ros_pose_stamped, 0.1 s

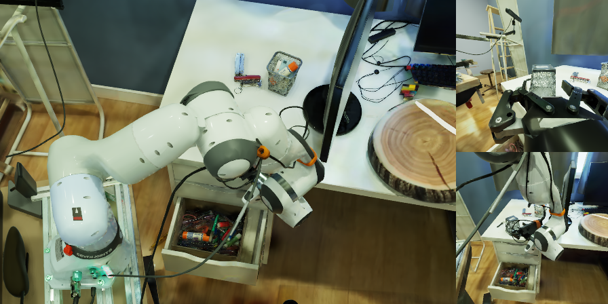R 388 301 82, -44 90 -1, 90 44 1, 88. Camera 183 -659 1476, 12 55 -83, 98 -21 0
pose: {position: {x: 0.3884, y: 0.3014, z: 0.0817}, orientation: {x: -0.376, y: -0.604, z: -0.375, w: 0.595}}
gripper: {position: 0.0880}

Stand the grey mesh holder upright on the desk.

pose: {position: {x: 0.3824, y: 0.3336, z: 0.0679}, orientation: {x: -0.377, y: -0.598, z: -0.375, w: 0.599}}
gripper: {position: 0.0878}
